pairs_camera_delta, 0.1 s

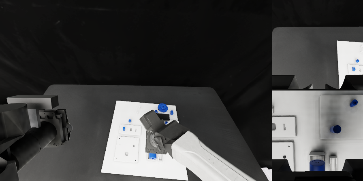R 75 272 515, -2 42 91, 100 9 -2, 30. L -239 132 391, -5 -19 98, 100 1 5, 27. Camera 632, 4 -63 -77

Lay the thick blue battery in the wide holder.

R: position x=+0 y=+0 z=+2 rotation rx=-0.1 ry=-0.2 rz=+0.0 grip=-11 | L: position x=+0 y=+0 z=+0 grip=-1
